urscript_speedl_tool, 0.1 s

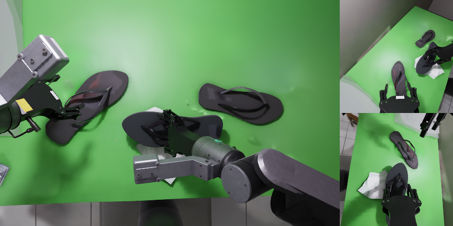R 38 598 -25, -46 85 25, -3 -30 95, 59. L -167 538 53, 36 89 29, 62 0 -78, 70. Camera 689, 9 100 2, 100 -9 0

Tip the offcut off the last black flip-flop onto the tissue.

speedl(in_tool([0.000, 0.011, -0.014, -0.36, -0.03, -0.18]), a=5) # right
rq_move(190) # right
speedl(in_tool([0.000, 0.000, 0.000, 0.00, 0.00, 0.00]), a=5) # left
rq_move(0) # left
